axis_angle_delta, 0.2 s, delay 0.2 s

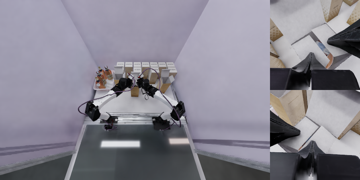R 352 -20 277, 79 54 -28, 57 -82 1, 0. L 357 31 266, 74 -60 -30, -63 -78 -2, 0. Camera -165 11 956, 53 -1 -85, 0 -100 1

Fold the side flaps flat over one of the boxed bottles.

right position: 0.5 -0.1 -3.4; rotation: 0.18 -0.15 -0.97 1.8
left position: 0.4 -0.5 -2.0; rotation: -0.60 -0.24 0.76 2.8
